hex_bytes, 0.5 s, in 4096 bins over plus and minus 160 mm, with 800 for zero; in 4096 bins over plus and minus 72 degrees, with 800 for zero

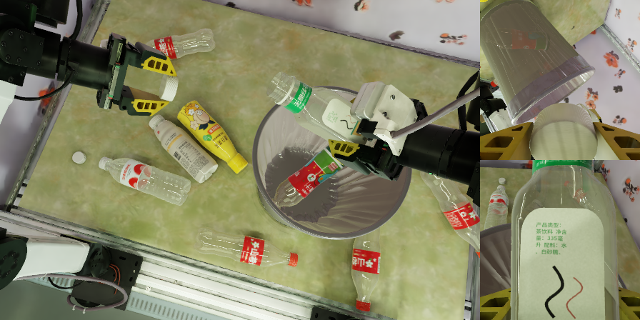R 152 414 155, -66 59 46, 43 -20 88, 46. L -112 430 226, 84 55 1, 35 -56 75, 39. Camera 773, 1 97 25, 100 -1 0

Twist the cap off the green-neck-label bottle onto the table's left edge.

77F7808058067AC913BE6A8E6B37CF8778E57FEC5B
